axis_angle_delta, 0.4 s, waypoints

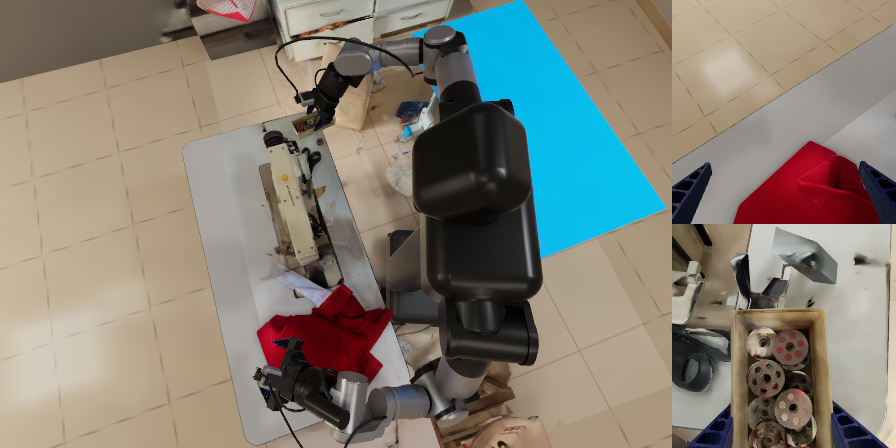R 388 -472 87, 49 28 -82, 49 -87 0, 61. L 437 330 202, 78 -20 -59, -26 -97 -2, 103. Camera 260 203 1123, 2 -27 -96, -100 -5 0

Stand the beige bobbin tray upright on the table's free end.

right position: 3.4 -3.2 -1.5; rotation: 0.01 0.00 -1.00 8.7; gripper: 2.1
